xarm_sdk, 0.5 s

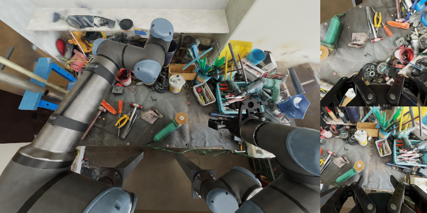R 371 -288 306, 34 3 -94, 10 -99 1, 87. L 617 43 242, 2 19 -98, 55 82 17, 87. Camera 290 -16 786, 28 1 -96, 2 -100 0
right.set_servo_cartesian([371.1, -288.4, 306.3, 179.6, -19.9, 6.1])
right.set_gripper_position(841)
left.set_servo_cartesian([617.0, 43.0, 241.7, 170.2, -5.1, 146.8])
left.set_gripper_position(841)

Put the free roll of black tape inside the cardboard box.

right.set_servo_cartesian([370.9, -288.5, 306.1, 179.5, -19.9, 6.1])
right.set_gripper_position(843)
left.set_servo_cartesian([616.0, 43.2, 243.3, 170.1, -5.1, 146.7])
left.set_gripper_position(848)
